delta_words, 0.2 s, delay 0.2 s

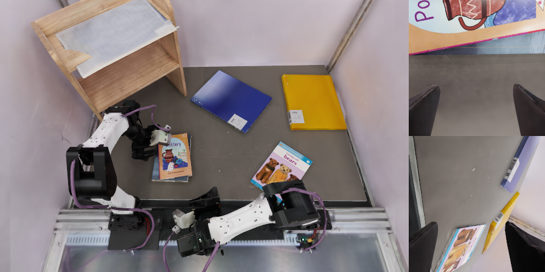R 0 868 229, -13 56 82, -12 -83 55, 69. L -261 878 427, 36 93 -3, -4 -1 -100, 73. Camera 954, -4 87 48, 100 4 0

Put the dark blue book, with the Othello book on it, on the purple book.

R up 1 tipaway 0 close 1 L down 25 near 3 tipaway 0 open 1
